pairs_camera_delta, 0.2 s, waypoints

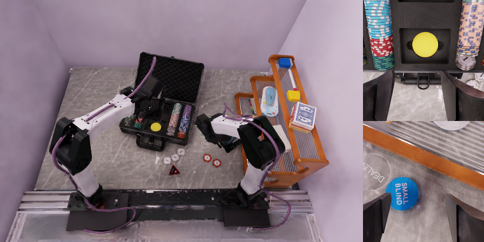R 239 86 1023, 75 4 66, 37 80 -47, 68. L -132 -18 955, 7 6 100, 98 20 -8, 59. Camera 951, 4 -52 -85

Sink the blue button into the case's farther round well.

R: position x=+0 y=-2 z=+3 rotation rx=+0.5 ry=-1.6 rz=-2.1 grip=-1 | L: position x=+0 y=+0 z=+0 rotation rx=+0.0 ry=+0.0 rz=-0.1 grip=-1
